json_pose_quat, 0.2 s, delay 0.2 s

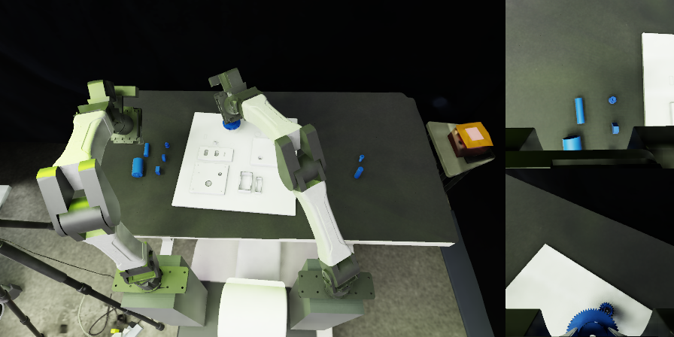R 522 63 68, 60 34 -73, 49 -87 0, 29. L 371 336 128, 55 1 -83, 1 -100 0, 28. Camera -172 -42 878, 52 3 -85, 3 -100 -1
{"right": {"position": [0.522, 0.063, 0.068], "rotation": [0.095, -0.899, -0.237, -0.356], "gripper": 0.029}, "left": {"position": [0.371, 0.336, 0.128], "rotation": [0.002, -0.958, -0.004, -0.287], "gripper": 0.028}}

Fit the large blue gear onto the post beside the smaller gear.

{"right": {"position": [0.519, 0.070, 0.060], "rotation": [0.097, -0.895, -0.253, -0.354], "gripper": 0.000}}
